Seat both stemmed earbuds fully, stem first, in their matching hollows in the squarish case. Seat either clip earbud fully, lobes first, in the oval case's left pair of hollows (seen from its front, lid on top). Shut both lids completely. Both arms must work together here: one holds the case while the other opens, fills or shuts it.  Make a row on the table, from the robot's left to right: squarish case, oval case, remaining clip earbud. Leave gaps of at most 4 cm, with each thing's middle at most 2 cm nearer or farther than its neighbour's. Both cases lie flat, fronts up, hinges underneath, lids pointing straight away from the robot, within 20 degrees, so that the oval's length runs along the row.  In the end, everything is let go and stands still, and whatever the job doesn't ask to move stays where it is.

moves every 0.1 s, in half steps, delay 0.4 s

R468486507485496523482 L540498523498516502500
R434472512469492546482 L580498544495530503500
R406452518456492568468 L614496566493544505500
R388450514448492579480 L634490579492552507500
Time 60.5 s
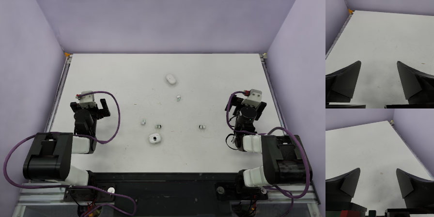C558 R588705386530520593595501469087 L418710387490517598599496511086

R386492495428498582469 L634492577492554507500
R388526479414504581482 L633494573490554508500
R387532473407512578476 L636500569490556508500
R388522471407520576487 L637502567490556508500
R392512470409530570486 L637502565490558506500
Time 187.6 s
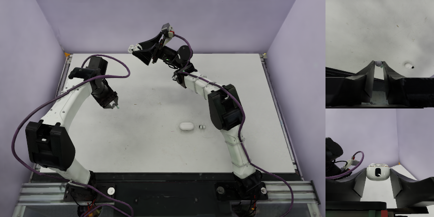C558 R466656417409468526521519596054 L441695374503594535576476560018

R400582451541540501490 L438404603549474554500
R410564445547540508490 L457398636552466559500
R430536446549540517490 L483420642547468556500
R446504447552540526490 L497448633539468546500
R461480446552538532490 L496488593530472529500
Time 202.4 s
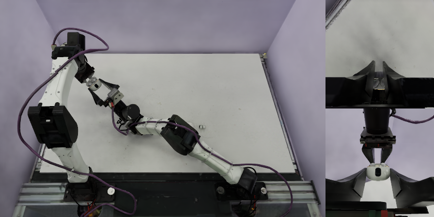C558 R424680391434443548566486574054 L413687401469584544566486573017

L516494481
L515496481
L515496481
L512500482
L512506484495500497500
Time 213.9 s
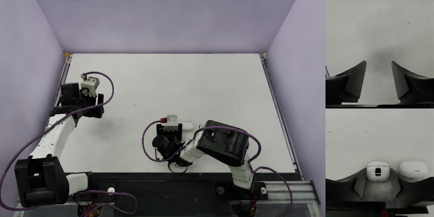C558 R503728366498532595600501502054 L423704375518571568597498477060

R504506499
R505506497
R505506497
R505504497
hold
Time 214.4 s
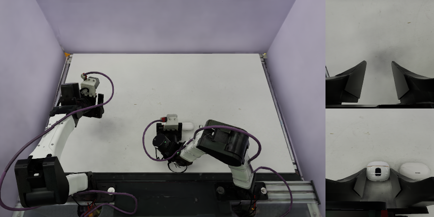C558 R502728367497531595600502503054 L423704375518571568597498477060

hold
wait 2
R500500500500500500514
R500500500500500500514
R500500500500500500514
hold
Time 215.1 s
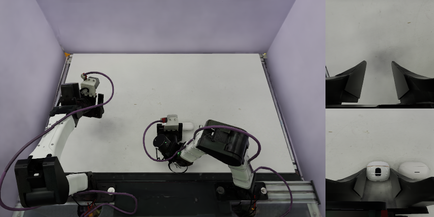C558 R503728367497532595600501503054 L423704375518571568597498477060

hold
hold
hold
hold
hold
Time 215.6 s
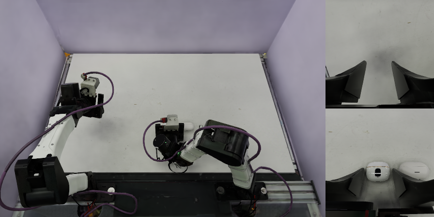C558 R503728367497532595600501503067 L423704375518571568597498477060

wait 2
R497494493
R495488487
R492472474
R494456464
R491432459
R496414462503504505500
R503408468503506503500
R506406473503508503500
R532412487495506497500
R559418501484504490500
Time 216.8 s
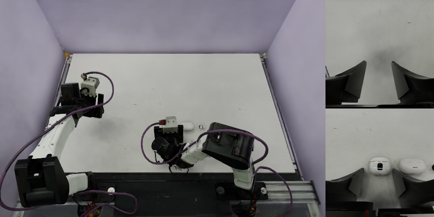C558 R502725362495533594600499506067 L423704375518571568597498477060

R582434516475502484500
R589450526469498485500
R587468525463492482500
R557486509471488483500
R553488510470484485500
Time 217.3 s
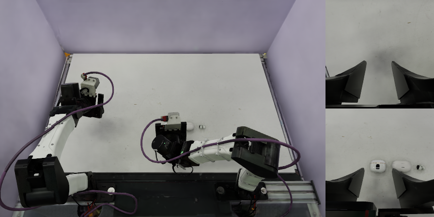C558 R505710359496536593600500505067 L423704375518571568597498477060

R553484512472480490500
R567478523471480493500
R551474520478484497500
R544478516480478500500
R543484518479474502500
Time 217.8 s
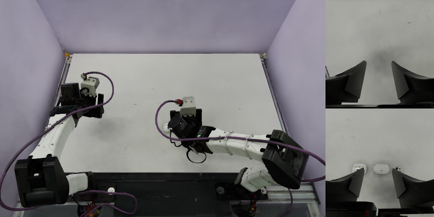C558 R521706365499551586600494505067 L423704375518571568597498477060

R552484524481474504500
R544478522487480505500
R526480514490476506500
R514484511492476507500
R515480514494478507500
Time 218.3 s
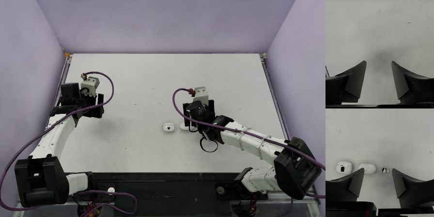C558 R535706370496564577599493510067 L423704375518571568597498477060

R519478516498484508500
R510476512500484508500
R504474511503484507500
R502472511503486507500
R503472513503488507500
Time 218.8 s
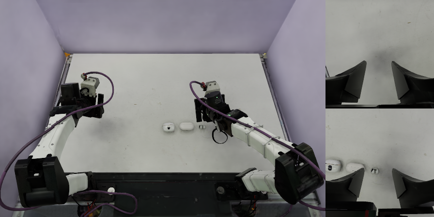C558 R544707374490570571598497517067 L423704375518571568597498477060

R503472513503490507500
R505472513503490507500
R497470512505492505500
R493472511505492505500
R488472508505494503500
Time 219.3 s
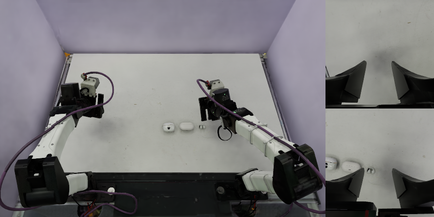C558 R548708375486572568598499521067 L423704375518571568597498477060

R488472508505494503500
R490472508505496503500
R490472510505496503500
R492474508505496503500
R495482505
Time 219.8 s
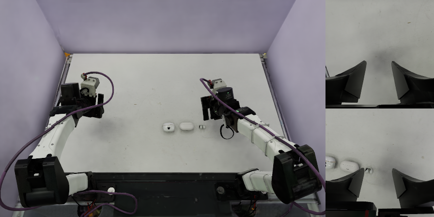C558 R550708376484572567597500523067 L423704375518571568597498477060

R498492500
R500496498
hold
hold
hold
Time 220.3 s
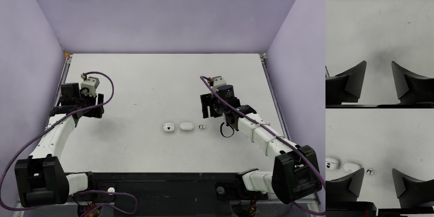C558 R548704377482571568597501525067 L423704375518571568597498477060

hold
hold
hold
hold
hold
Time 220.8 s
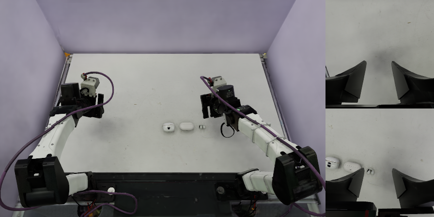C558 R548704377481571568597501526067 L423704375518571568597498477060

hold
hold
hold
hold
hold
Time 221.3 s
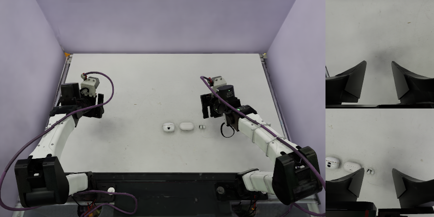C558 R548704377481571568597501525067 L423704375518571568597498477060

hold
hold
hold
hold
hold
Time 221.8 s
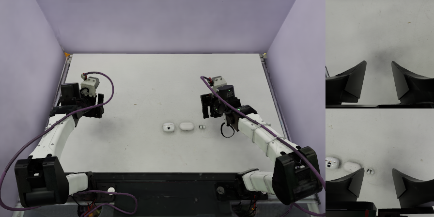C558 R548704377481571568597501525067 L423704375518571568597498477060

done
